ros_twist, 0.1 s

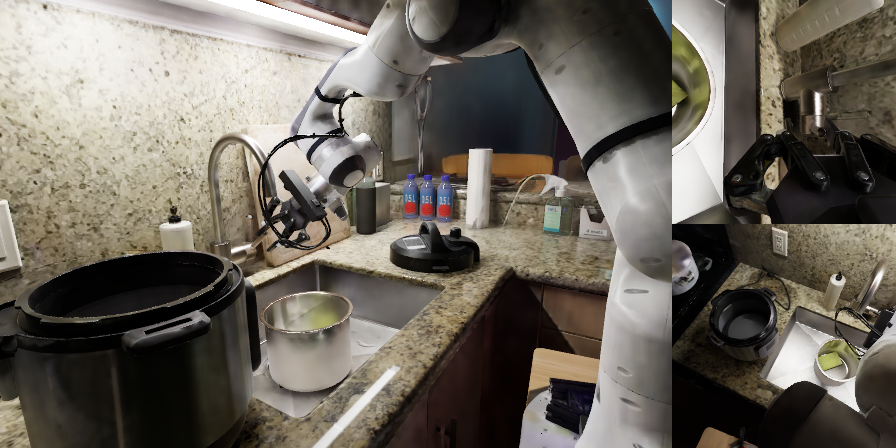R 722 -206 100, 69 33 -64, 70 -10 71, 44. Camera 120 518 354, 47 -85 -23, -88 -48 -3

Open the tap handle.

twist: {linear: {x: 0.079, y: -0.008, z: 0.033}, angular: {x: 0.00, y: 0.00, z: 0.00}}
gripper: {position: 0.044}
